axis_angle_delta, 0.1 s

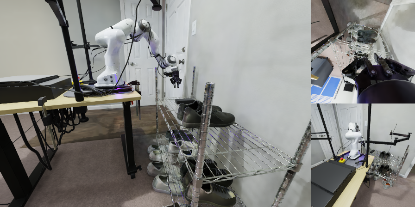R 614 58 -35, -13 -43 -89, 99 0 -14, 31. Camera -47 -1039 217, 34 88 -33, 93 -36 -1

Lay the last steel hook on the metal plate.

position: 1.8 0.5 -6.3; rotation: -0.72 -0.38 -0.58 14.0; gripper: 3.2
